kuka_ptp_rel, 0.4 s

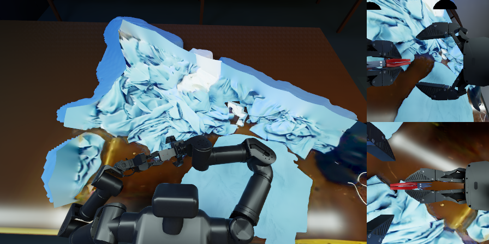R joints 87 -146 -99 -132 -30 70 48, 404 49 155, 25 36 -90, 84 37 39, 108. L joints 5 46 3 -151 11 48 -46, 387 91 140, 52 -71 -48, -85 -36 -38, 19. Camera -99 -34 1185, 57 1 -82, 3 -100 1

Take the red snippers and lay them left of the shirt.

L: PTP_REL {A1 16.29, A2 0.44, A3 11.90, A4 4.63, A5 4.94, A6 -9.50, A7 -2.89}
L: GRIP(0.0)
